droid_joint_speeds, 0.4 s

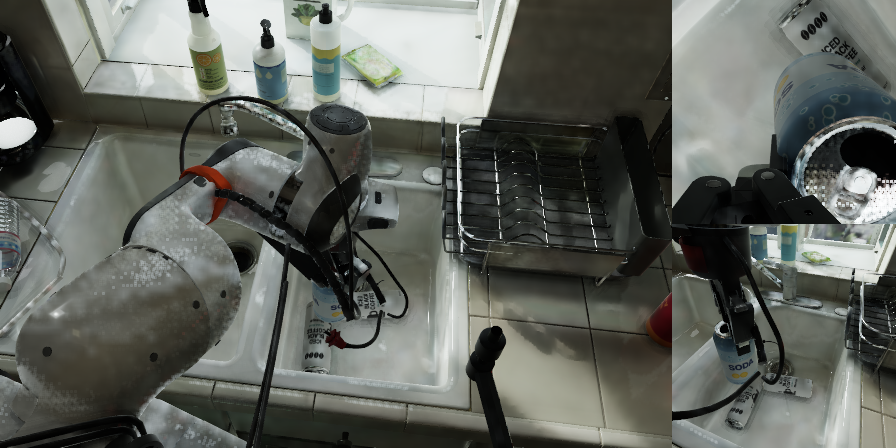R joints -13 -34 -6 -150 -3 117 18, 342 -120 111, -1 1 -100, 58 82 0, 60. Camera -159 -222 919, 60 12 -79, 20 -98 0

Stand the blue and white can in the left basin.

[0.17, -0.11, 0.17, 0.05, 0.11, -0.16, 0.14, 0.32]
